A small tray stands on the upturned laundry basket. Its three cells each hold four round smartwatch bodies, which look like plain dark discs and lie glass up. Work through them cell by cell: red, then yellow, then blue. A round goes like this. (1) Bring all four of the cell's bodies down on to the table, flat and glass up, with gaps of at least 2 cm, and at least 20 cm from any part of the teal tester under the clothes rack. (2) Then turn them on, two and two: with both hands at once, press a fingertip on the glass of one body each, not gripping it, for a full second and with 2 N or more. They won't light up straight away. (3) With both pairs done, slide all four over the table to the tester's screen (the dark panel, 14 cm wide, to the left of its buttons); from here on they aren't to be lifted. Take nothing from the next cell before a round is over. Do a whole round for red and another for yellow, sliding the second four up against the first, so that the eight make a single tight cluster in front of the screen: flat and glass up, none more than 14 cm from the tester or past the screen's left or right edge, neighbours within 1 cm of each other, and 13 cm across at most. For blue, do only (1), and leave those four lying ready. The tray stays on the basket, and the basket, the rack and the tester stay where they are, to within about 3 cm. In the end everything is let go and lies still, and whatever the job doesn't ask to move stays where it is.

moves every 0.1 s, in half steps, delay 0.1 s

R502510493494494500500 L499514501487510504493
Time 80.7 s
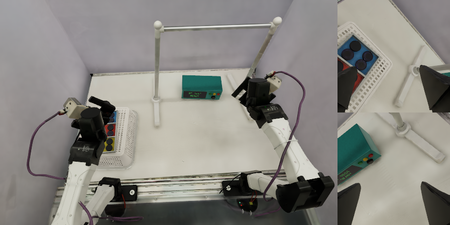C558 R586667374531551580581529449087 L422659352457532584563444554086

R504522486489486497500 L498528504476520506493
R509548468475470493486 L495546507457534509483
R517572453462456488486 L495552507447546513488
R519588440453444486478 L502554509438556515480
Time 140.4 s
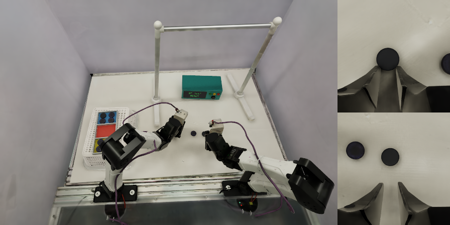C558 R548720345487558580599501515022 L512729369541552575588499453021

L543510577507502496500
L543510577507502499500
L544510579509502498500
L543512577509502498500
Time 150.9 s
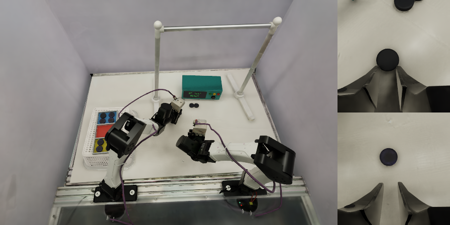C558 R531720345508557582600499491022 L511729389554546570579500439021

L552514545503496494500
L542514532502496496500
L537516526502496496500
L526518514
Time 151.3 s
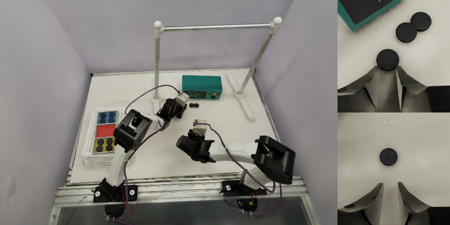C558 R531720345508557582600499491022 L518729399556541572579500439021

L519518507
L513518496494496500500
L510520491493496501500
L508520488493496501500
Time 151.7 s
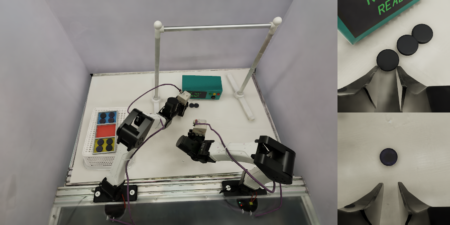C558 R531720345508557582600499491022 L520729402557538573579501439021

L506520486493496501500
L506520486493496501500
L506520486493496501500
L505518487494496503500
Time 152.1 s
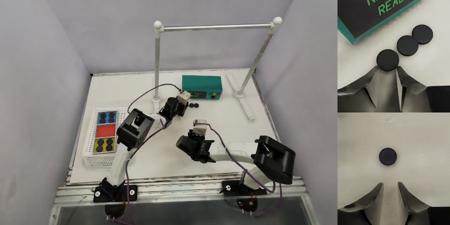C558 R531720345508557582600499491022 L520729402556538573579500439021

L503518489494498503500
R496500501 L499518490494500503500
R496500501 L498518491494500503500
L496518493494500503500
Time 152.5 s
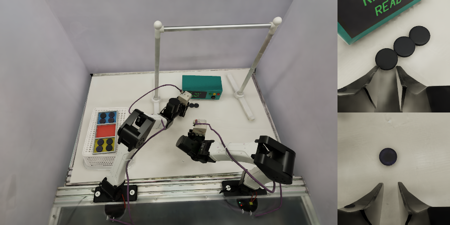C558 R531720345508557582600499491022 L522729402555538574580500440021

L496518493496500504500
L496516493496502504500
L496518493496502504500
L496516493496502504500
L496516493496500504500
L496516493496500504500
R499512511 L491502487496500504500
R497524524500504500500 L485490481496500504500
R497532530 L469458463493498504500
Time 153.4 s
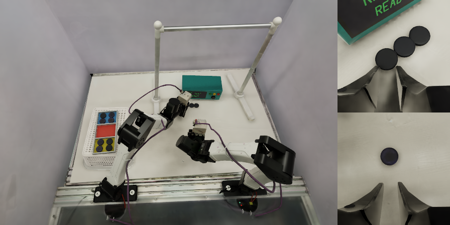C558 R530720345507558581600500491022 L522729402555538574580499441021

R500536533 L453428445488496505500
R497522524 L413406422478484509500
R495508515 L387384416474474507500
R497504508 L364368418474464504500
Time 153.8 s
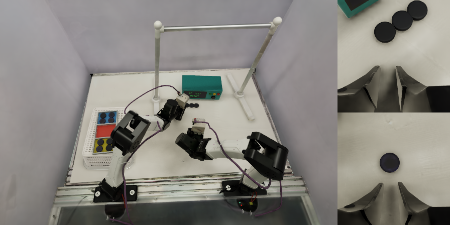C558 R530725349509558581599500489022 L514728391551551570581498442021

R501504504 L352360423476458503500
R504506504 L337374427474454504508
R504506504 L324396422469452507508
R506506503 L322416410466452510510
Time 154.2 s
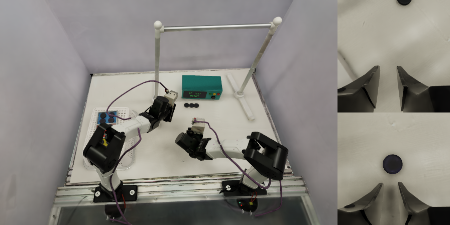C558 R529724349508558581599501490022 L495711378538563568590493456025

R506506500 L324424401461454511505
R506512503 L324428395461454511507
R507518507 L325428394463456512500
R506522513 L327430395465456512500
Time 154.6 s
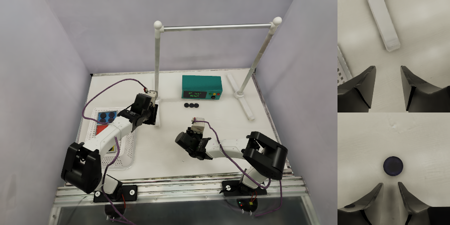C558 R529725350508557581599500490022 L470703364519579558597492478035

R509524516 L331430397468458510500
R509522527 L339448397471462510500
R508522539 L348464398471466510500
R508516560501498499500 L371474409481478509500
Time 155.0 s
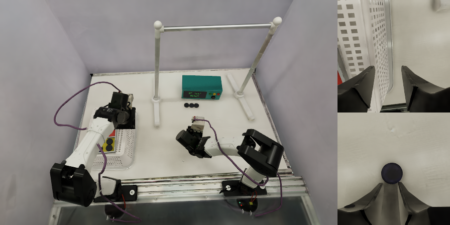C558 R530728354509558581599500489022 L444698349501591542600497504036

R508512577504498499500 L389478422491490505500
R502504592506496500500 L415484442
R502504601504494499500 L432498451508506500500
R500506605503492497500 L459510470508510500500
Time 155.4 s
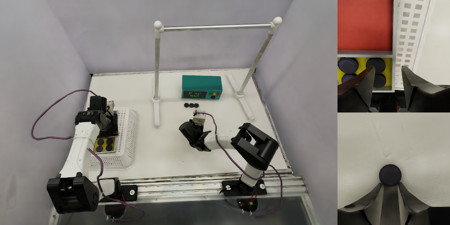C558 R533729366511555583599501486022 L427697337494595531599501516036

R502506603501490499500 L478512488511510501500
R501508596503490497500 L493500504514510501500
R500508586503490497500 L495492513517508501500
R497510568502492496500 L492482521521504502500
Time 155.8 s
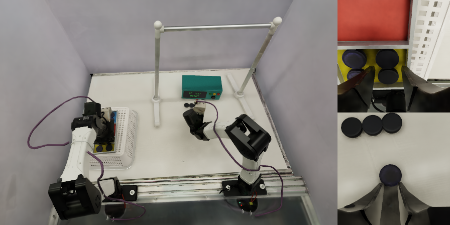C558 R535729383511552584599501486022 L424702331496596527599500513036

R494512556500492497500 L492480521521502502500
R497512538499494499500 L492480521521502502500
R497514527499494499500 L491480519521502502500
R497514511496494498500 L492482518518502502500
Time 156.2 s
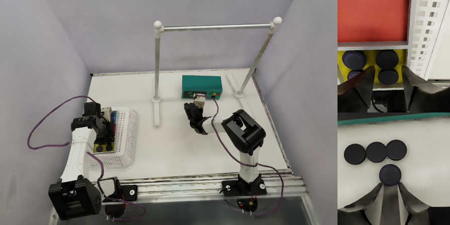C558 R535729392510550586599501488022 L424701332497596529599500512036

R496514504496496498500 L494488514513500502500
R496514498494496500500 L498498510
R497514497494496500500 L500502503
R496514496494496500500 L500504500
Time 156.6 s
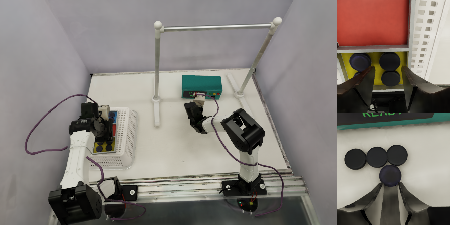C558 R535729394510549587599501488022 L423699334496593536599500511036

R496514496493498498500
R497514494494498500500
R497514494494498500500
R500514492494498497500
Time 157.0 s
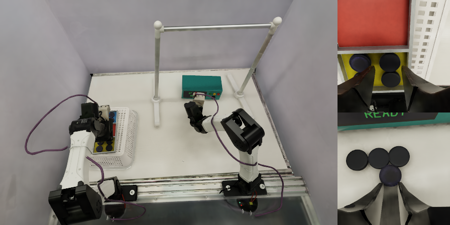C558 R534729394509549587599501489022 L423699334496593536599500511036

R503514492
R504502486 L503512497
R501490480 L503522497
R500458465492498497500 L503528497
R498428450489496497500 L501524501
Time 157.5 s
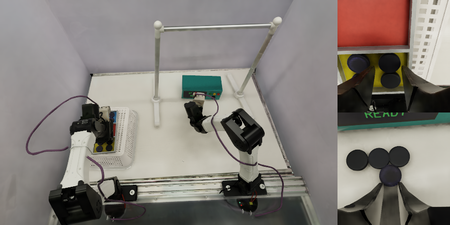C558 R534729394509550586599500489022 L423701333496594535599500511036

R526404425475490496500 L501516507
R546382410470484500500 L500508508
R583398401463480501500 L500504508
R619434390456476499500 L500504506
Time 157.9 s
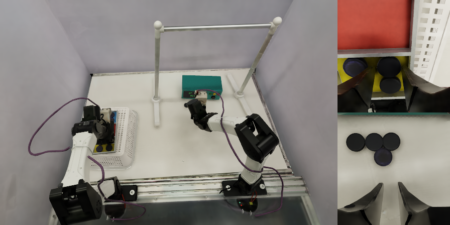C558 R537718385505560580600497496022 L423704333496594535599500511036

R649482384447474492500 L500504503
R652508376441470489500 L500504503
R638508375441464491500 L501504501
R628500376444462494500 L501504501
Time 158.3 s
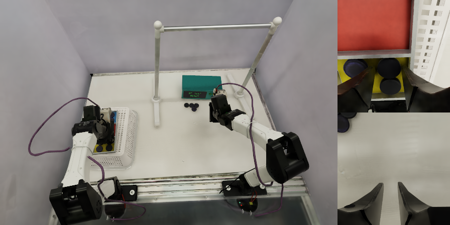C558 R561712371501577563600497503022 L423704333496593536599500511036

R616496384451460496500 L501504501
R606494388453460496500 L501504501
R588492404460462498500 L500504500
R575486419467464500500 L500504500
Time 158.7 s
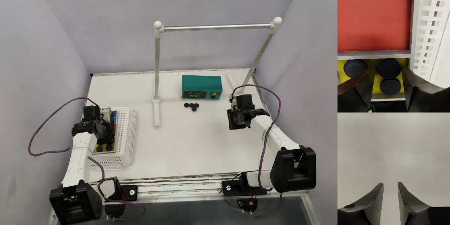C558 R582713356497592540599497514022 L423704334496593536599500511036

R560478441477468499500 L500504500
R549476456485472498500 L500504500
R533478468490476498500 L500504500
R522482477494482500500 L500504500
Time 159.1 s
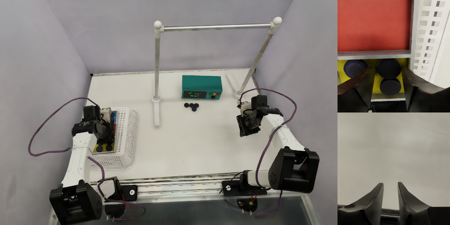C558 R592712346493597525597501524022 L423704334496593536599500511036

R512484489497486500500 L500504500
R504486499501490499500 L500504500
R501486504504494499500 L501504499
R500486506507496499500 L501504499
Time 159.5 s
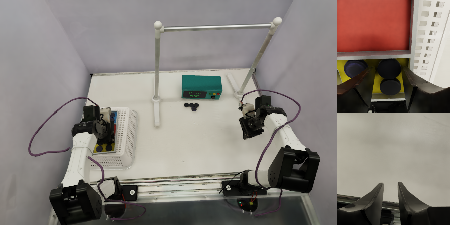C558 R594712343492598520596502529022 L423704334496593536599500511036

R500484508507496499500 L501504499
R500484508507498499500 L501504499
R500486508507498499500 L501504499
R498486507507498499500 L501504499
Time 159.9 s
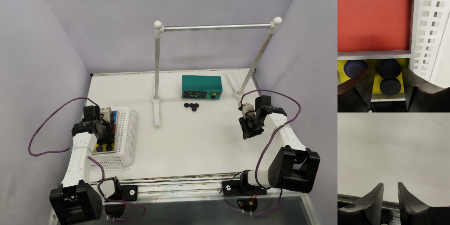C558 R594712343492598520595502530022 L423704334496593536599500511036

R498490504 L501504499
R498494504 L501504499
L501504499
L501504499
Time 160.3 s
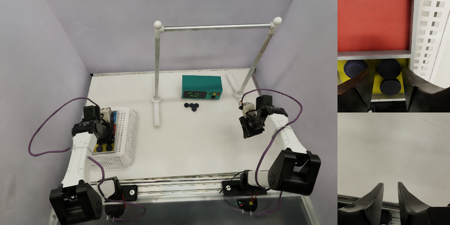C558 R595710344492597523595501531022 L423704334496593536599500511036

L501504499500500500484
L501504499500500500484
L500504497499500501487
L502504496497500500492
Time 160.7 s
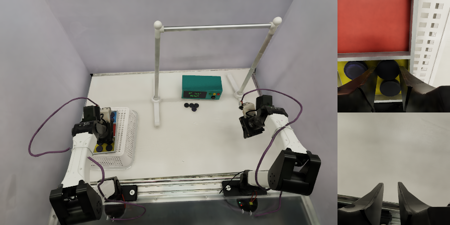C558 R595710344492597523595501531022 L423704334496593537599500511028

L502504496497500500492
L500504494497500500492
L502490496
L502474496
L518444500
L538416503497504500490
L594420517499516501490
L639446522499526501490
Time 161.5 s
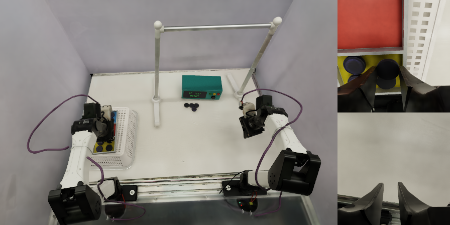C558 R595710344492597523595501531022 L426698336497593538600499509028

L672484517493530501490
L675500520493528501490
L668506531500522503490
L668508542507522502490
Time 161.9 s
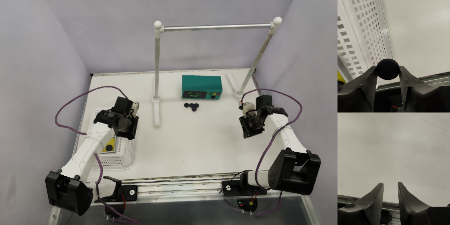C558 R595710344492597523595501531022 L454697337506595532599499484028

L670514551510524499490
L676518557513526496490
L680520561514528495490
L685522562514530495490
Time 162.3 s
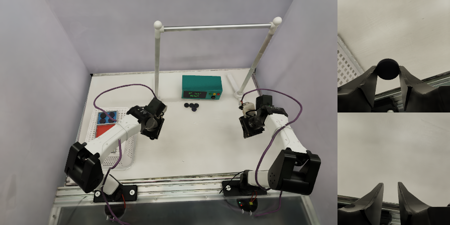C558 R595710344492597523595501531022 L480704341510596528594500466028

L688520559513532494490
L690520558513534494490
L689520553510536493490
L689522548510540493490
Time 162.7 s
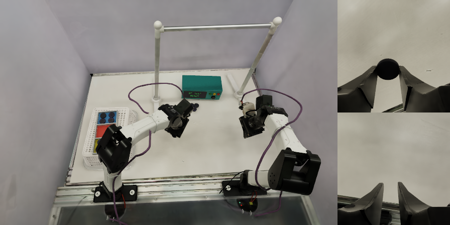C558 R595710344492597523595501531022 L508712348516595527587500450028

L678522541509540495490
L663524531506540497490
L634530519503532500490
L608534512500524503490
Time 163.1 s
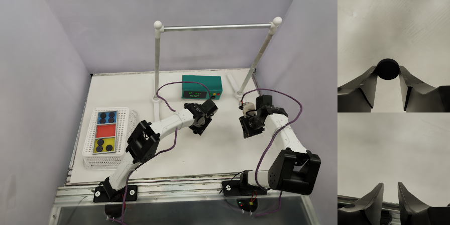C558 R595710344492597523595501531022 L537720356524593528577500436028

L562544500497514506490
L533548495497508506490
L505538487497506506490
L503522492
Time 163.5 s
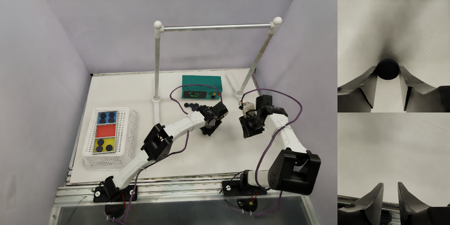C558 R595710344492597523595501531022 L548730357524594526573500431028

L506510495
L509498498
L509496498
L507496496
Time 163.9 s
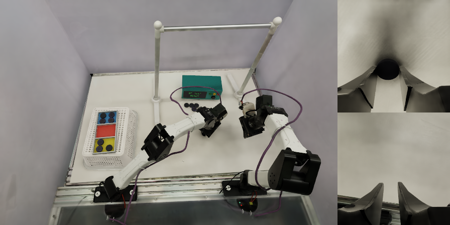C558 R595710344492597523595501531022 L547731357524594525572500431028

L507496496
L506496495
L506496495
L506496495
L504490496501504501514
L504486496501502501511
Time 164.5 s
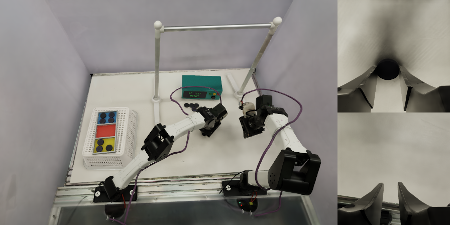C558 R595710344492597523595501531022 L548731357524594525572500431029

L504470496500502500510
L504456496
L490424492
L475402487501498501500
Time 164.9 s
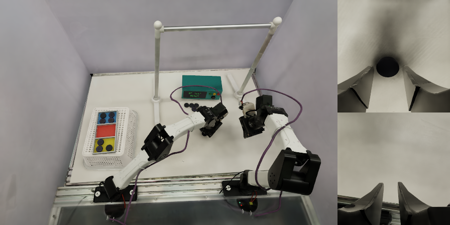C558 R595710344492597523595501531022 L548729357525593526572500431039

L419402473500486503500
L373386464501474499500
L338374461506464495500
L344362482515454484500
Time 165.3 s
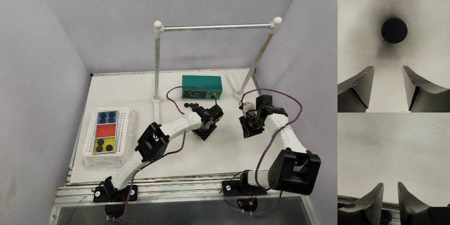C558 R595710344492597523595501531022 L534725348516597519574502433039

L348380502521450481500
L342410498516448488500
L335430488513448494500
L332432482510448496500
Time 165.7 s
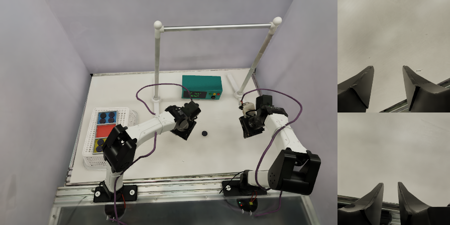C558 R595710344492597523595501531022 L508710344515595527587500450039

L328430480510450496500
L324428476510450496500
L315434468507450502500
L311442458504452504500
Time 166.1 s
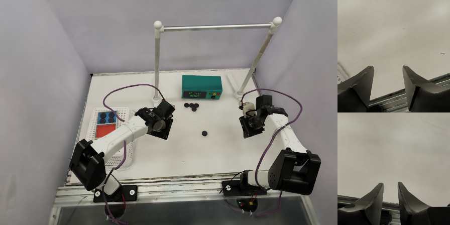C558 R595710344492597523595501531022 L483702340512593534596498472039

L308456452500454506500
L306468446497456508500
L317482444494462508500
L334490442493468507500
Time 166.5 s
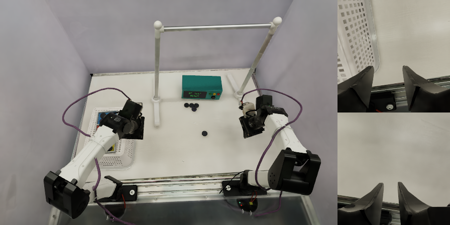C558 R595710344492597523595501531022 L454695336502592539600498500039

L361500445493482504500
L382506450491496502500
L411512459493506501500
L434516468494514500500
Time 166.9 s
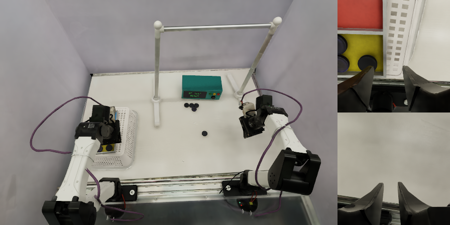C558 R595710344492597523595501531022 L430696329493593537598500518039

L466520477497516500500
L484518488500514500500
L497506497504512499500
L498494504506508500500
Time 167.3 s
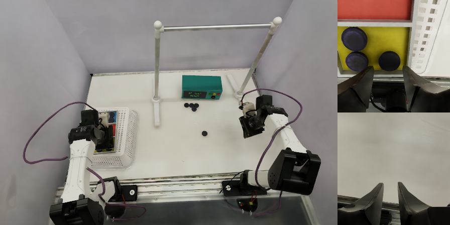C558 R595710344492597523595501531022 L424700325495594533599500514039

L498488507506504500500
L498488507506502500500
L498488504
L498488504
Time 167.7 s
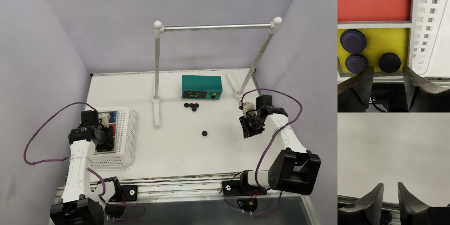C558 R595710344492597523595501531022 L424701325496594534599500512039

L500488503
L500490503
L500490503
L497492503
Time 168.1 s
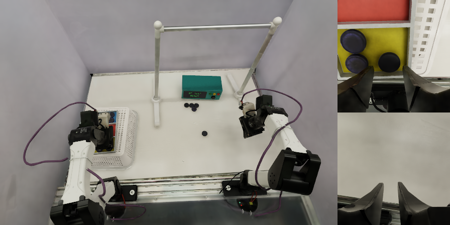C558 R595710344492597523595501531022 L424700325496594535599500512039

L497492503
L497494503
L501494501
L501498499
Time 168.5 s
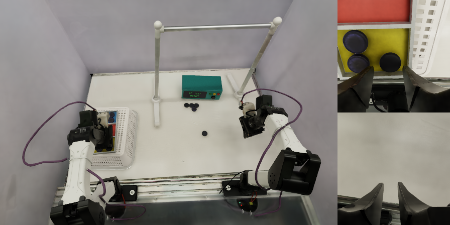C558 R595710344492597523595501531022 L423700326496593536599500512039

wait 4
L502510496
L502520496
L502528496
L502534496
L501534499
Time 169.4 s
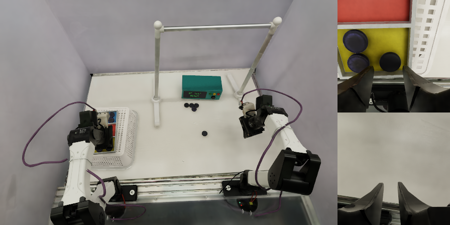C558 R595710344492597523595501531022 L424700325496593536599500512039

L500528503
L500522506
L500518503
L500518503
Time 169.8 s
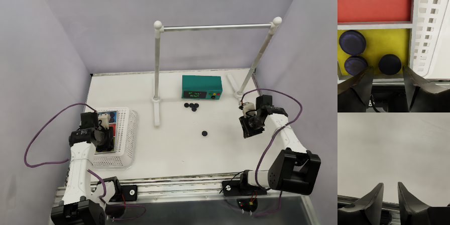C558 R595710344492597523595501531022 L424702325496593536599500512039

L500518500
L500518500
L500514500
L500506503
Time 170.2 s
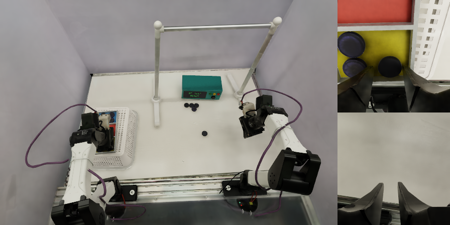C558 R595710344492597523595501531022 L424704325496593535599500512039

L500504503
L500504500
L501504499
L500504497
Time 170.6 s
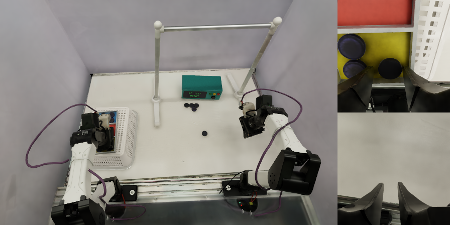C558 R595710344492597523595501531022 L423704326496593536599500512039

L500504497
L500504497499500499480
L500504497499500499480
L502504496497500500485
L500504494497500500492
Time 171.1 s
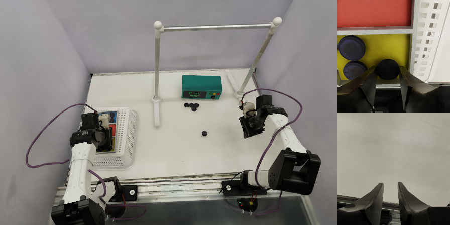C558 R595710344492597523595501531022 L423704326496593537599500512029

L500504494497500500492
L500504494497500500492
L500488494
L500474494
L521444500497504500490
L539416505497506500490
L592420527500516500490
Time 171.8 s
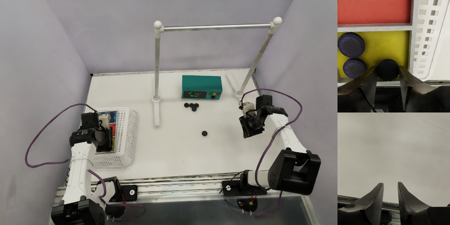C558 R595710344492597523595501531022 L425701326497593536599500510028

L634444535499522501490
L665484537494526503490
L669500541494522503490
L662508553503516503490
